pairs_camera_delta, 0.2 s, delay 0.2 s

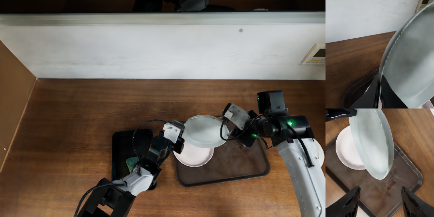R 248 73 735, -27 11 96, 57 -78 25, 53. L 79 84 849, 58 -55 60, 81 41 -41, 4. Camera 933, -2 -48 -88

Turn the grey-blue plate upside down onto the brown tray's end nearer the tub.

R: position x=-28 y=-7 z=-12 rotation rx=-1.3 ry=-6.1 rz=-0.2 grip=-1 | L: position x=-12 y=+2 z=-13 rotation rx=+3.7 ry=+0.3 rz=+1.8 grip=-4
